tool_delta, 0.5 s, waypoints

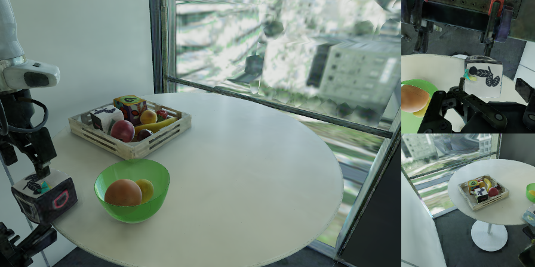R -322 314 384, -2 100 -3, -92 0 39, 88. Camera 430, 2 49 87, 100 -4 0

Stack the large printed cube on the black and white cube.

R489494497500496498499
